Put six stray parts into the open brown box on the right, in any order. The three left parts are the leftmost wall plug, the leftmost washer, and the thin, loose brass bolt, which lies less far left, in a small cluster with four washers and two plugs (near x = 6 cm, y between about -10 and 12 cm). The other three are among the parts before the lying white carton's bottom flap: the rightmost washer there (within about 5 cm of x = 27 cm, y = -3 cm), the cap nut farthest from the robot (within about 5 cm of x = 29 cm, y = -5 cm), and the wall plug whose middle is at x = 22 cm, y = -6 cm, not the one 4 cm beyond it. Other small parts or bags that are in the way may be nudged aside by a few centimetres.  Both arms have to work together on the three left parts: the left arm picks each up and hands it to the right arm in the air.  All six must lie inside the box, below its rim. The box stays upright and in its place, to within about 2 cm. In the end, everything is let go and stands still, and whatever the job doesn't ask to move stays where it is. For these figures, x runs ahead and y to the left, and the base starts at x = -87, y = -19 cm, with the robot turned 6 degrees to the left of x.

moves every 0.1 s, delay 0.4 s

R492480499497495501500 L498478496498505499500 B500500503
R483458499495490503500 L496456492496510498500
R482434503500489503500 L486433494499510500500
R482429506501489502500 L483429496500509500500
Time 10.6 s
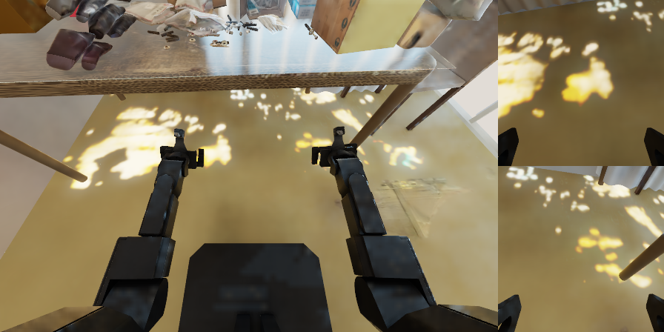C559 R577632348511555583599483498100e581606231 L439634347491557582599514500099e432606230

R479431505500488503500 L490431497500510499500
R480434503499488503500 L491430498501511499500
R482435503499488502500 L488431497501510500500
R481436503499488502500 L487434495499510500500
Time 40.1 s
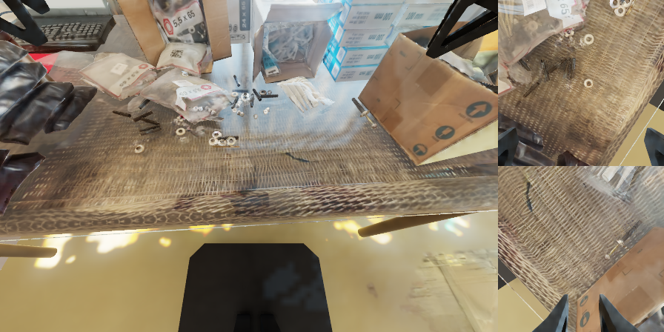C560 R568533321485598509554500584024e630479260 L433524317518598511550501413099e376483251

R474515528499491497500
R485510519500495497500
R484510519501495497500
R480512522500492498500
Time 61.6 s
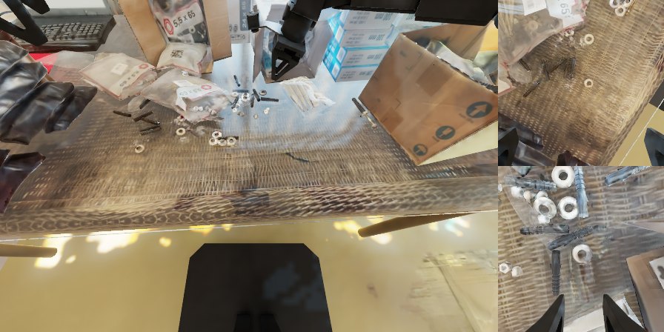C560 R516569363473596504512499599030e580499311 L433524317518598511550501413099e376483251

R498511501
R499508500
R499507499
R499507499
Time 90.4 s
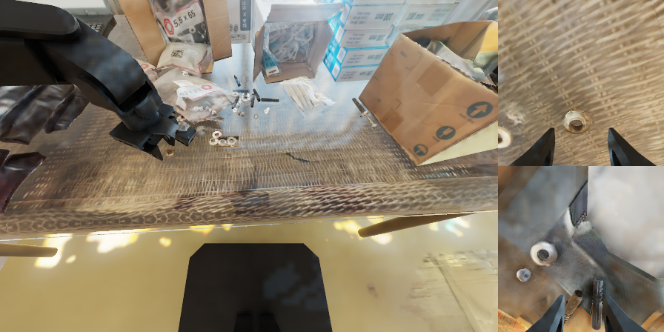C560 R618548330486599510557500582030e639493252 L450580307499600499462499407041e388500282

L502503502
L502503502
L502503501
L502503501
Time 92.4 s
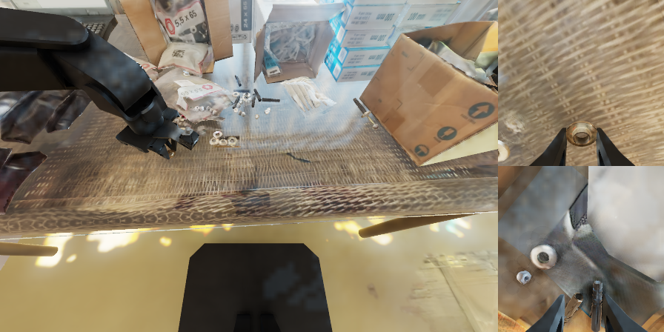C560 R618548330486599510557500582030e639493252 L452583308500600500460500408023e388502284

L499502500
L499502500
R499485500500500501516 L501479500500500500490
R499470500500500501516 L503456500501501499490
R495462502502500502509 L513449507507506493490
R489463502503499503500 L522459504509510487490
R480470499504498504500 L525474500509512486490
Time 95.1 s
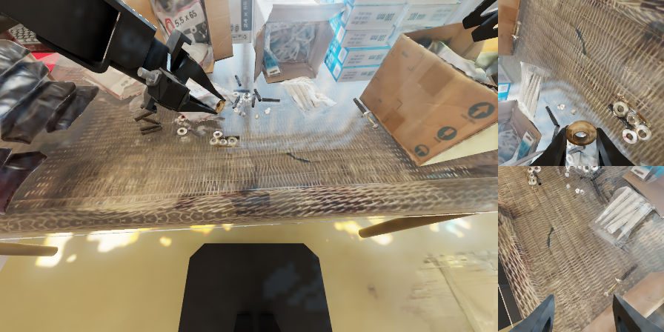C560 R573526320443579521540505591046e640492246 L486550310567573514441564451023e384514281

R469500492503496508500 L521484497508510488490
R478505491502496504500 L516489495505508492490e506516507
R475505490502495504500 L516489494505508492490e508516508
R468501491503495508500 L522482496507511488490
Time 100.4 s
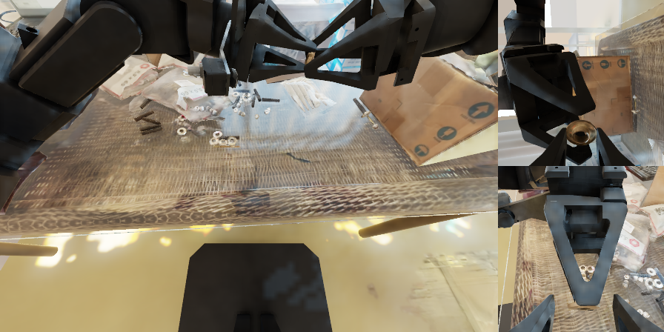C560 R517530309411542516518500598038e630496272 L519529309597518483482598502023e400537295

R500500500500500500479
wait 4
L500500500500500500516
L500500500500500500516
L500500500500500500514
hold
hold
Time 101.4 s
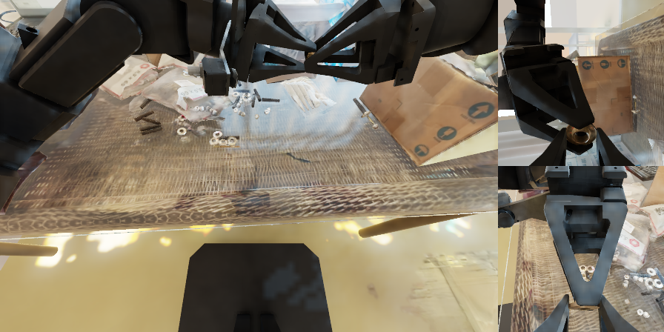C560 R517530309411542516518500598023e630496272 L519529309597518483482598502023e400537295

hold
hold
R511497500500501499490 L485499502499498501500
R521495499499501498490 L470498505498497503500
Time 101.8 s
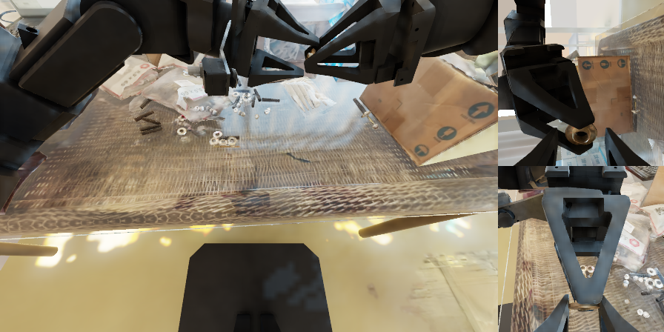C560 R517530309411542516518500598023e630496272 L519529309597518483482598502036e400537295

R524493502499503498490 L465497506498496503500
R526491505500504497490 L480501503496492506500
R531491506499503495490 L492507497492490510500
R536493510498505493490 L496508492493491511500
R537495514498507492490 L496509493493490511500
R536496513497507492490e509505479 L495511494492489512500
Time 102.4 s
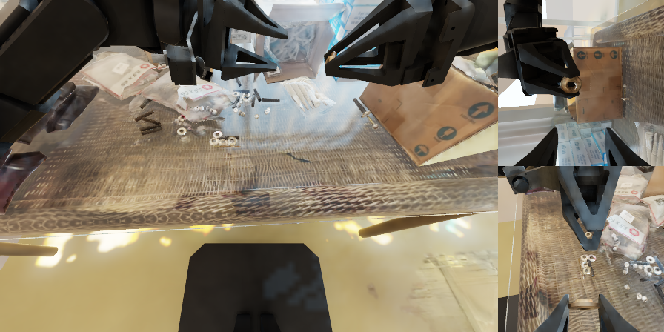C560 R524530307413546515518502598023e634496265 L509529313597522489478597497036e393534289

R537496512497507492490e508507481 L496511495493490512500
R536493513498506493490 L496512495493490512500
R536496512497506492490 L496514495492489512500
R536495513498506492490 L497515495492490512500
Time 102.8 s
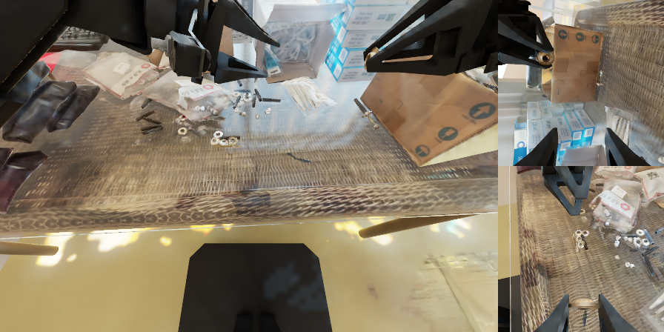C560 R538530308420558517523504597023e639497256 L507532313593536502465591479036e392529289

R536493512499506492490 L497515494491490512500
R537495512498507492490 L497515496491490512500
R536496511497506492490 L497514497492490512500
R537496511497506492490 L498514496491490512500
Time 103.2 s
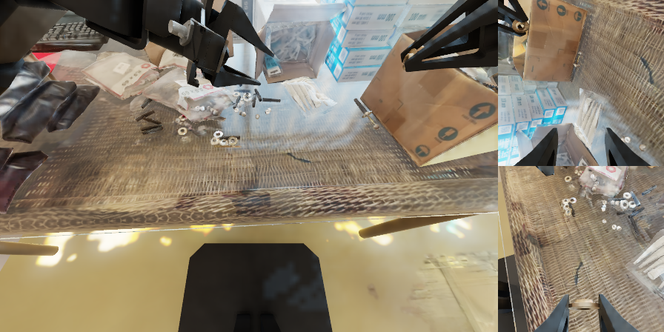C560 R551531310429568517529506595023e641498250 L505535313586550513458583463036e392524290

R537496512497507492490 L497515497491490513500
R537495511497507492490 L497515498491489513500
R537495511497506492490 L497514498491489512500
R537496511498506492490 L497515498491489512500e513489509
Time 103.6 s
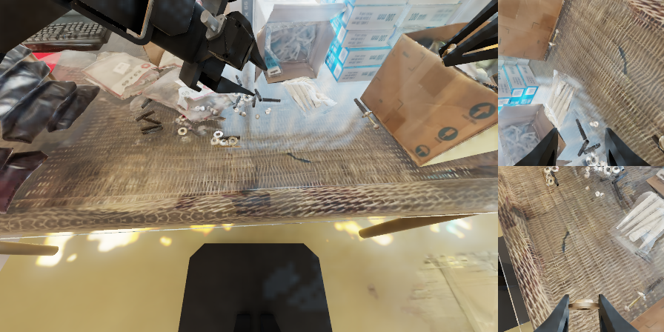C560 R567531313442579518536506593023e642498245 L502540313572567520453568443036e394514291

R537496511497506492490 L497515498490489512500e514490510
R537496509497506492490 L498515497490489511500
R536495510497507493490 L496514499491489512500
R536497510498506492490 L496514498491489512500
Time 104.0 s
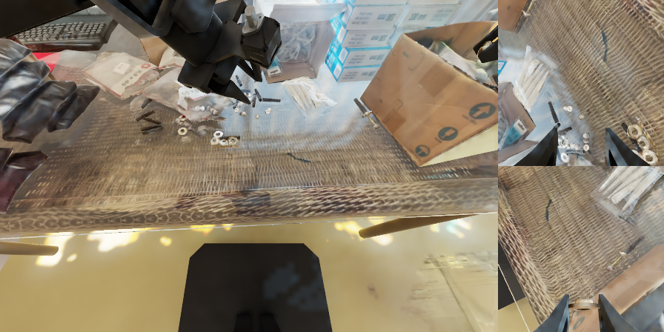C560 R582531316455588516543505590023e643498243 L500545313555580522454551427036e398507294

R536499510498506492490 L497514499491488513500
R536502510497506491490 L497513497490489512500
R535504510497505490490 L497513498491489512500
R527513509497504491490 L496515499491488512500e522473505
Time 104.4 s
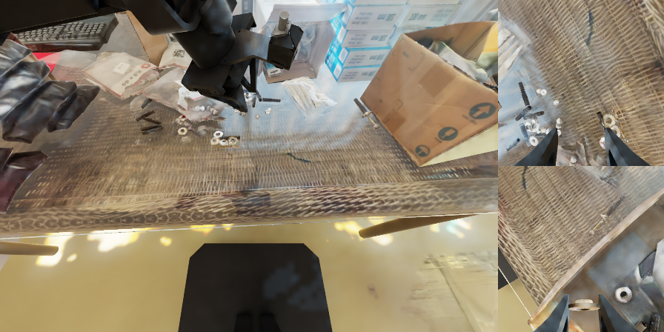C560 R596532318468594514549504587023e642497243 L498549312538591519462534414036e403502297

R521521508498504494490 L496516498490489512500e525469504
R513527505499502496490 L492523501492489514500
R510532502498502497490 L495532500492488512500
R505521500 L497528496492493508500e521494508
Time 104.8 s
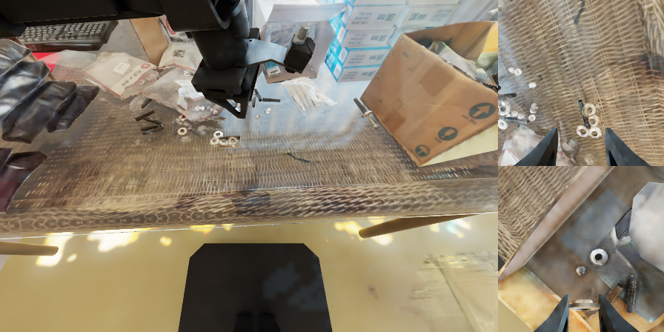C560 R610535320480597511555502583023e641492243 L497553312520597511475516404036e410498300

R503514499e503510501 L499525495495499504500e517491505
R501511501e502510501 L496520501500500503500
R500510501 L498521499
R499506502 L498521496498500502500
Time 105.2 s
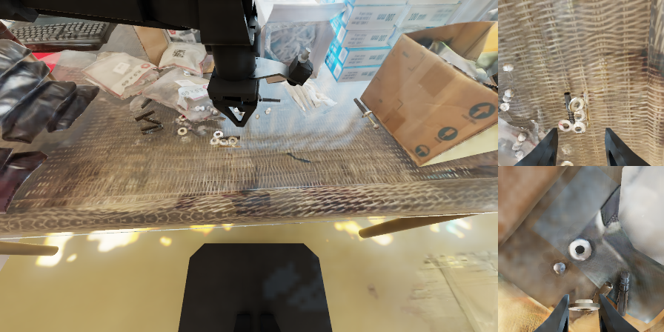C560 R614544322486598511557500582023e641493244 L495561312504600503490503401036e417491303

R499504502 L498519495497500502500e510499504
R499504501 L500516495e511496503
R499504501 L497512498
R499504501 L499509499
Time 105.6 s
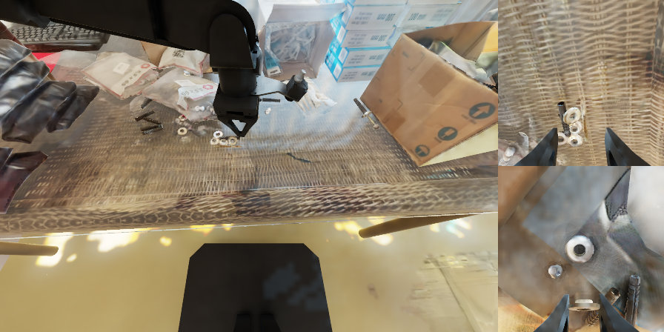C560 R615549322486599509558501582023e642496245 L495566313502600502491502400036e421490304

R499504501 L498511498
R500504501 L499513498
R499503500 L499512496
L499509496
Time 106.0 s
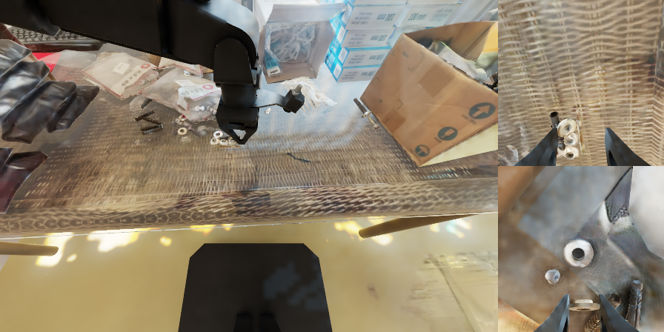C560 R615551322486598510558500582023e642496245 L495572312502600500491500400036e424490305

L499506497
L499506497
L499506497
L499506497
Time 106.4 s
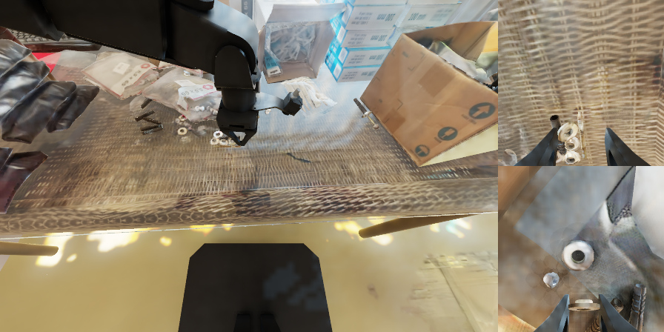C560 R615553322486598510558500582023e642497245 L495573312502600501491501400036e424491305

L500505497
L500503498
hold
hold
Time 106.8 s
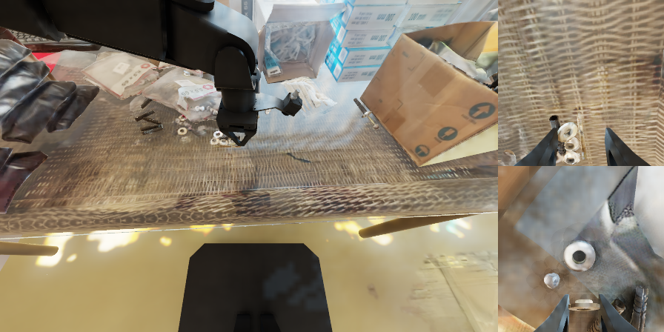C560 R615553322486599510558500582023e642497245 L495574312501600500491500400036e424491305

hold
R500500500500500500514 L500512500500499501482
R500500500500500500514 L500520500500499501482
R500500500500500500513 L500523498498500501489
L499512500
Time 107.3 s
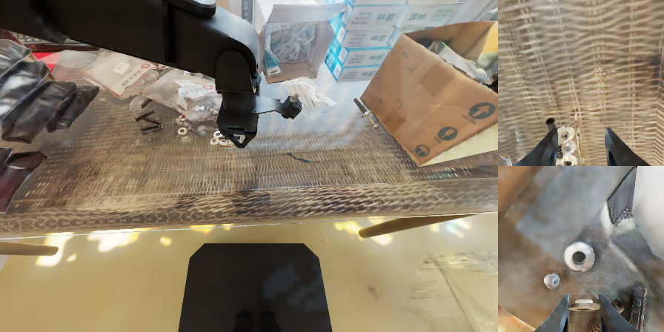C560 R615553322486598510558500582023e642497245 L495575312501600500491500400036e425492306

L499505502e497509501
L500503502e497508501
L497502498500500499500
L493500497500501499500
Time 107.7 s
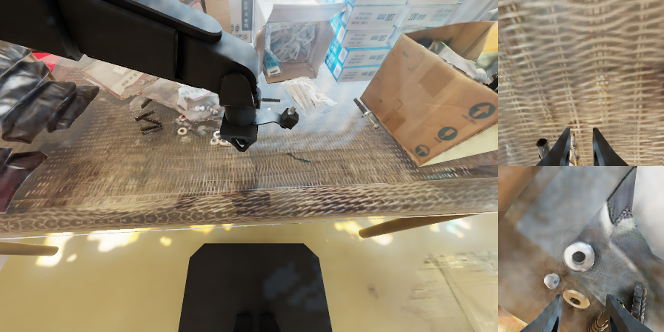C560 R615553322486598510558500582035e642497245 L495582311500600499491499400017e426496308

L490500496
L490500496500501499500
L491500494
L490500493499502500500
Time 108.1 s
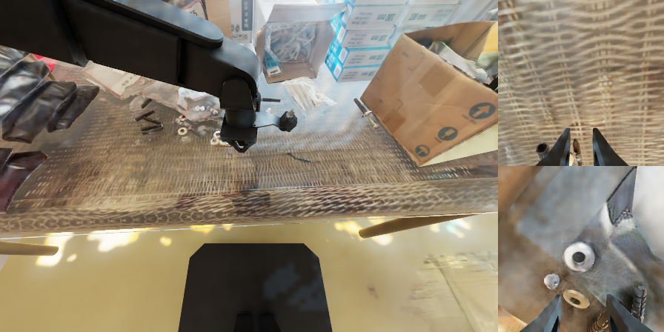C560 R615553322486598510558500582035e642497245 L494583312499600500490500400017e425497308

L491500494
L494501496
L496502496
L496502496e494506499
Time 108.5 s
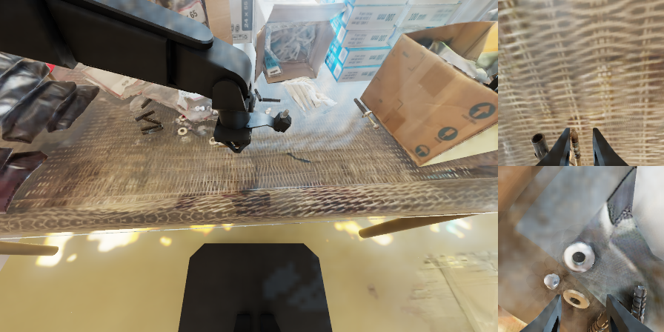C560 R615553322486598510558500582035e642497245 L492583312500600500490500401017e423498307

L496502496e494506499
L496502496
L496502496
L496502496
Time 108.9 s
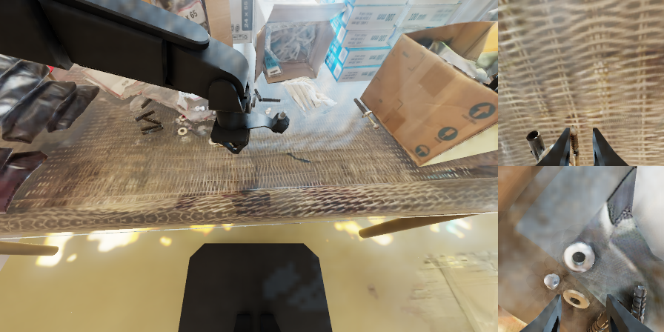C560 R615553322486598510558500582035e642497245 L491583311500600500488500401017e421498306

L497501497
L498501497
L498501497
L499501497499501500483
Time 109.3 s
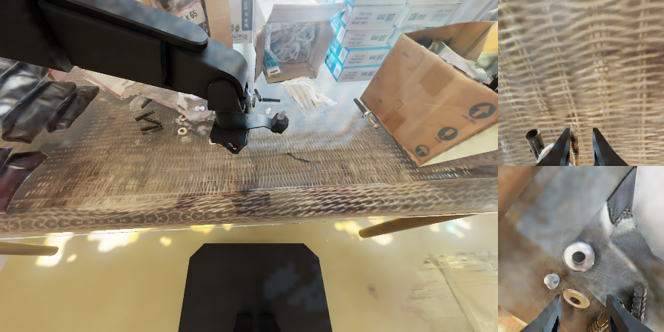C560 R615553322486598510558500582035e642497245 L491583311501600501488501401017e421499306

L498501497499501500483
L499502499499500500494
hold
hold
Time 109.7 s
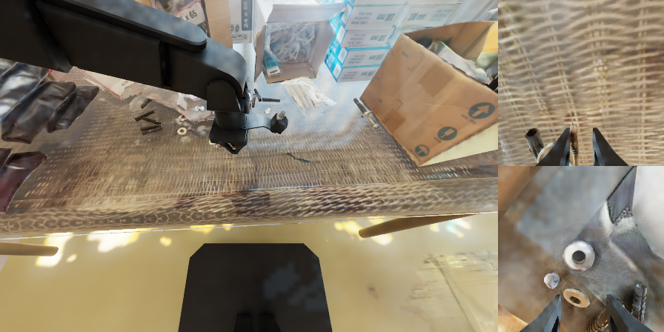C560 R615553322486598510558500582035e642497245 L490583311500600500489500401017e420499306

hold
hold
hold
hold
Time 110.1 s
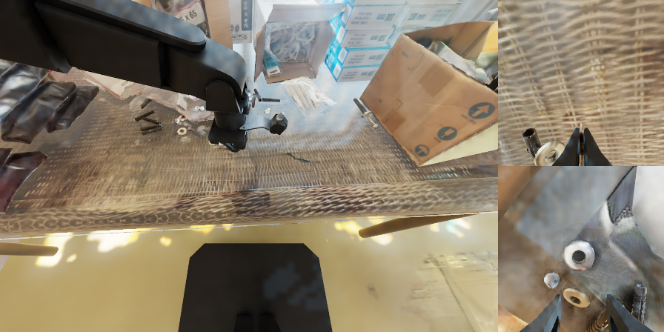C560 R615553322486598510558500582035e642497245 L490583310501600500488500401003e420498306

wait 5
R500480500 L500479499
R500461500 L501456499499500498497
R493448505504499503500 L509446506502500489497
R487448505505499505500 L516447510503500481497
R477461502505497507500 L515463504500500480498
R471472499505496508500 L515470504500499481498
R465488495504495510500 L515473502499500482498
R462492493505494511500 L513476502499500483498
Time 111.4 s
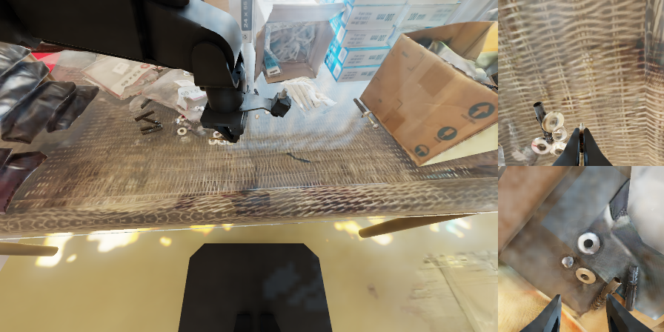C560 R614542320484598508557503582035e642495243 L490572309504600497487497401003e417493303

R471494494504495508500 L509482504499499487498
R473497493504496508500 L509481504499499487498
R467498494505496511500e504511497 L513477504499499484497
R473499493504495508500e503510498 L509480506500499488498
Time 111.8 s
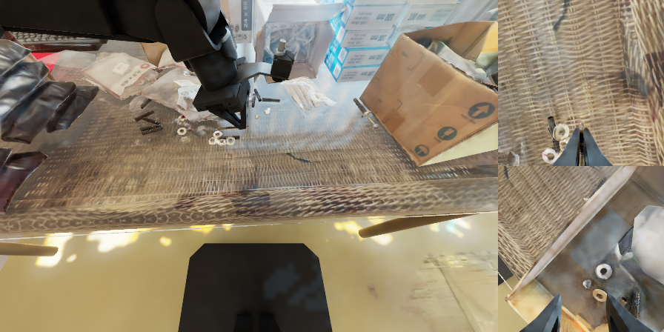C560 R603531321471595514554504584035e641491242 L496561309530595494486498401003e408493298

R472502492503495508500 L509480507499499488498
R467500494504496511500 L512477506499499484497e490514496
R474503493503496507500 L508480508500498487498e490514496
R475504492503496507500 L508480507499498487498
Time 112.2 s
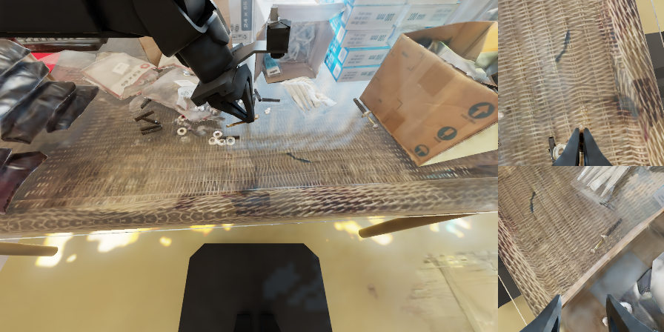C560 R589528319455587519548505588035e642494241 L500555308550586490485498401003e403497295

R468500494504496511500 L511476506499499484498
R474502493503496507500 L508480507500499487498
R473503493503495506500 L507481507500499488498
R467500493504495510500 L510477506499499485498
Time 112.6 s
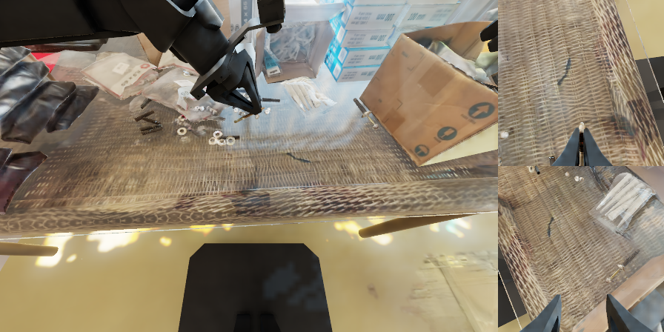C560 R578527317442579522542506590035e642495241 L503549308564576487484497401003e399502294

R473503493503495507500 L508480507500499488498
R471503492503495506500 L507481508500498488498
R465500494504495509500 L510477507500498484498
R469502492503494507500e498504513 L507481506500499488498
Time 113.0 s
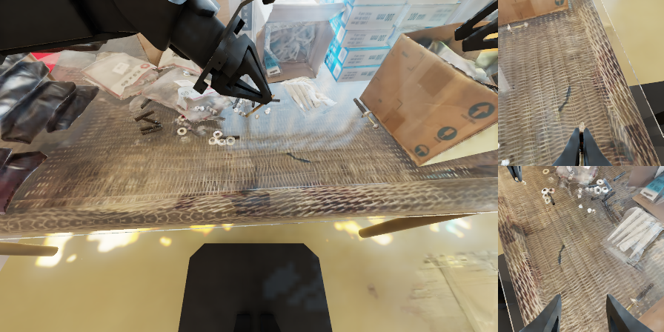C560 R566527315430568524538506592035e642496241 L507543307577562484483497402003e397505293

R469503492503494507500e498505515 L506481506500499488498
R465500493505495510500 L509475507499499484498e500517501
R470501491503494506500 L507481506500499488498e500516501
R469502490503493506500 L508482506499499488498
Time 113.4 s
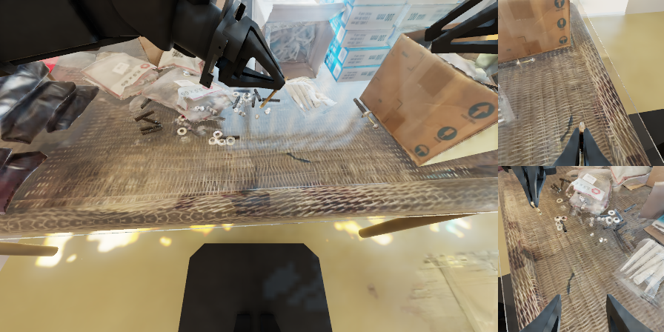C560 R555526313421556524532506594035e642497244 L511537307587546483483497402003e396510293

R466500494505495510500 L510476505500500484498
R470504492502494507500 L510480505500500487498
R469504489503493507500 L510481503499500488498
R467500493505495509500 L511476503499500485498
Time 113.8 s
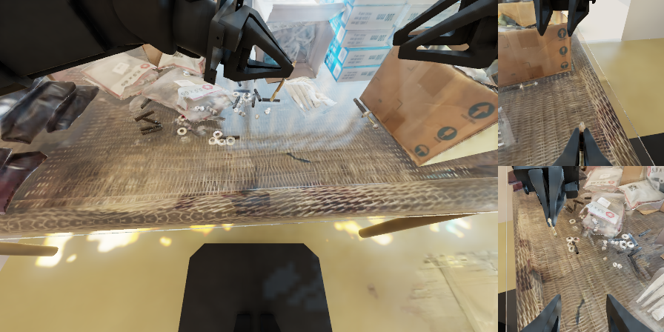C560 R544526311413544522527504596035e641498249 L513531308594530483483497402003e396516293

R470503490502494507500 L510481504500500488498
R474505493501496503500e491506524 L506489504501499494498
R479506501e491505522 L503491505
R479506499 L501492503
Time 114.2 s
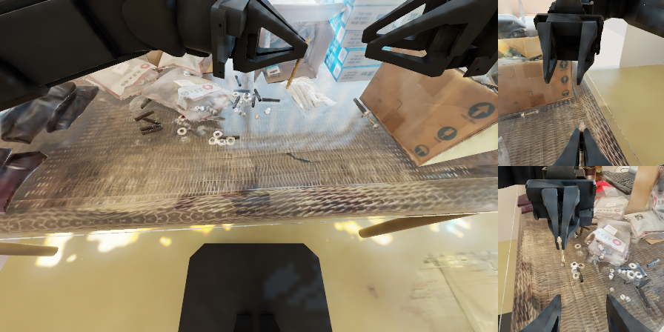C560 R532525310407530521522501598035e639498256 L516525308598511482482498402003e397520294

R481505498500497499500 L501492502
R486504499 L501492502
R488504499 L501492502
R489504500 L501494502
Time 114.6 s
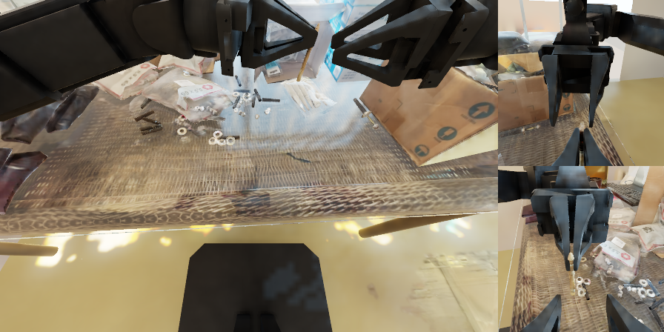C560 R524527309405525519520500598035e636499264 L518523308598505482482498402003e398523295

R489504499 L501496501
R489503499 L501498502
R490503499 L501498501
R492503498
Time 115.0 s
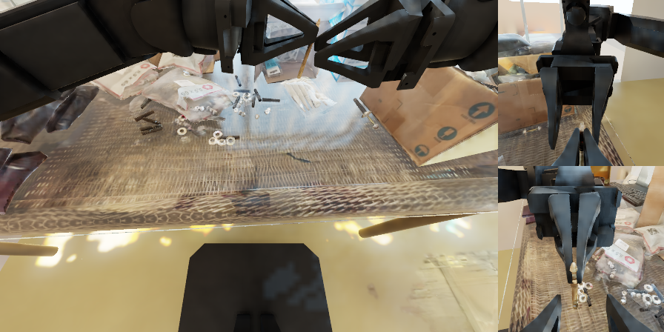C560 R519528310405526518519500598035e633499269 L518522308598504483483499402003e398523295

R495503498
R497502498
R497502499
R497502499
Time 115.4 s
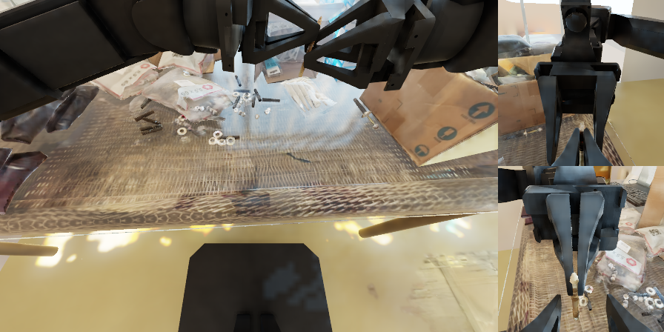C560 R516528310405526518519501598035e631499272 L518521308598503483483499402003e398523295

R497502498
R498501499
hold
hold
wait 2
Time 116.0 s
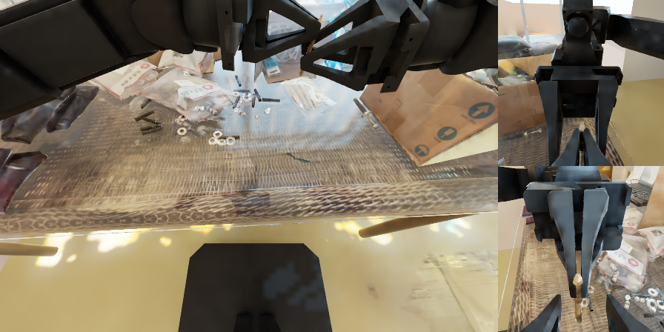C560 R516529310405526517518500598035e631499273 L518521308598503483483500402003e398523295

hold
R499501499500500500465
R499501497500500500465
R499500497500500500480
R500500498
hold
R500500498
